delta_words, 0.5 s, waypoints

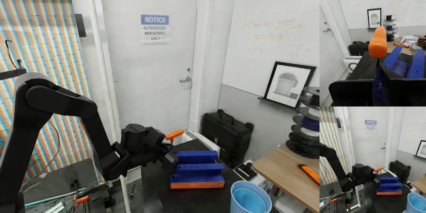R 32 390 468, 73 27 63, 64 7 -77, 3. Camera 511, -1 43 90, 100 2 0

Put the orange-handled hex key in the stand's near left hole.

R down 9 tipaway 0 close 3
